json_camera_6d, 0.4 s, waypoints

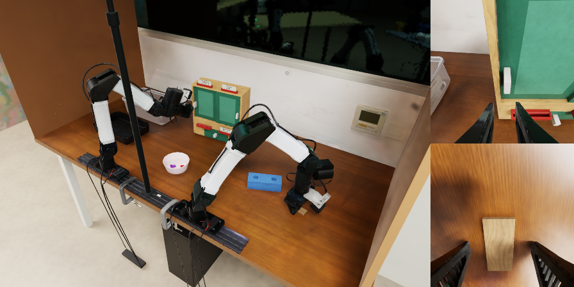R 322 247 1192, 1 82 57, -68 42 -60, 70. L -126 -175 1507, 43 -16 89, 88 27 -38, 24. Camera 901, -1 -82 -57
{"right": {"position": [0.322, 0.247, 1.192], "rotation": [0.736, 0.380, -0.561, -0.677, 0.424, -0.602], "gripper": 0.070}, "left": {"position": [-0.126, -0.175, 1.507], "rotation": [0.174, -0.949, -0.262, 0.885, 0.267, -0.382], "gripper": 0.024}}

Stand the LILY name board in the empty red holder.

{"right": {"position": [0.320, 0.249, 1.194], "rotation": [0.739, 0.382, -0.556, -0.674, 0.426, -0.603], "gripper": 0.029}, "left": {"position": [-0.128, -0.180, 1.501], "rotation": [0.180, -0.949, -0.259, 0.884, 0.272, -0.380], "gripper": 0.024}}
